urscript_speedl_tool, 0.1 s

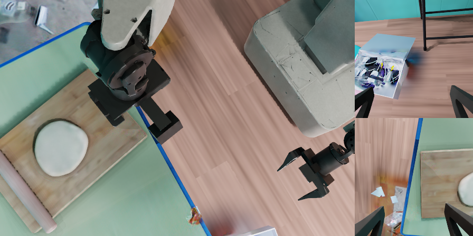R -75 606 162, -1 100 0, -78 -1 -63, 70. L 310 993 26, -63 62 -47, -51 13 85, 89. Base. Camera 763, 0 98 20, 100 0 0

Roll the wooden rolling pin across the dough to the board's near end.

speedl(in_tool([0.000, 0.000, 0.000, 0.00, 0.00, 0.00]), a=5) # right
rq_move(57) # right
speedl(in_tool([0.000, 0.000, 0.000, 0.00, 0.00, 0.00]), a=5) # left
rq_move(2) # left
set_base([0.052, 0.000, 0.00])
